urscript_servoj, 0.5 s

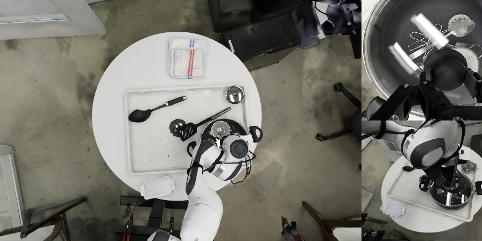R joints -27 54 -2 -88 3 145 1, 620 -339 160, 4 -3 -100, 50 86 -1, 46. Camera 650 -115 1526, 4 0 -100, 8 -100 0
servoj([-0.4641, 0.9385, -0.0410, -1.5396, 0.0452, 2.5309, 0.0213])
rq_move(122)

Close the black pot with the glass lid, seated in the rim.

servoj([-0.4632, 0.9418, -0.0415, -1.5183, 0.0450, 2.5167, 0.0229])
rq_move(240)
